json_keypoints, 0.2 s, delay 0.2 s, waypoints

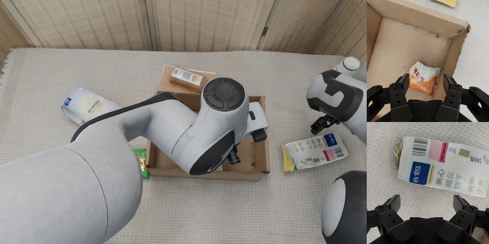R 558 -484 91, -6 -2 -100, -44 90 1, 85. L 451 -146 179, 5 -17 -98, -96 -27 0, 55. Camera 215 -27 876, 41 1 -91, 2 -100 0
{"right": {"points": [564.3, -482.0, 211.0, 580.6, -531.4, 90.8, 534.7, -437.3, 91.5]}, "left": {"points": [445.2, -125.2, 296.8, 415.4, -155.7, 178.6, 487.2, -135.5, 178.8]}}

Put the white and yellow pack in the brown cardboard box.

{"right": {"points": [541.1, -518.2, 214.8, 581.6, -550.9, 94.7, 501.0, -484.4, 94.9]}, "left": {"points": [447.9, -194.1, 301.0, 417.6, -224.5, 182.8, 489.8, -203.7, 182.8]}}
